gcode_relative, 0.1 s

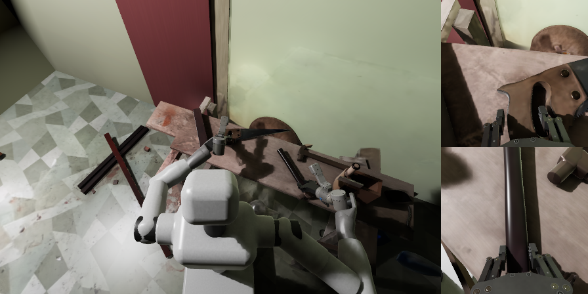R 319 -429 20, 61 30 -73, 43 -90 -1, 33. L 598 -14 25, 71 -10 -70, -15 -99 0, 51. Camera -162 -29 1145, 52 3 -85, 4 -100 -1

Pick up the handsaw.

T1 G91 G1 X0.0 Y0.0 Z0.0 A0.0 B0.0 C0.0 S54.2
T2 G91 G1 X0.0 Y0.0 Z0.0 A0.0 B0.0 C0.0 S51.5
